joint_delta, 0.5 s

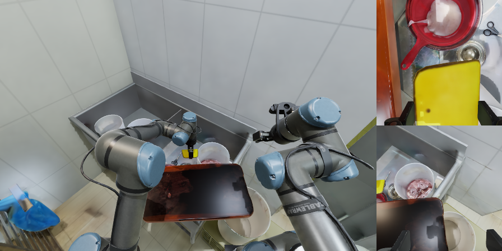R joints -73 -54 -112 -79 82 16, 372 -368 777, 45 -1 -89, -1 -100 1, 88. L joints -109 -126 -89 -58 87 -115, 572 -47 382, -6 -1 -100, 99 10 -6, 74. Camera -84 -68 1323, 69 4 -72, 5 -100 0

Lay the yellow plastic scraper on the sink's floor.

L553325615566512552460
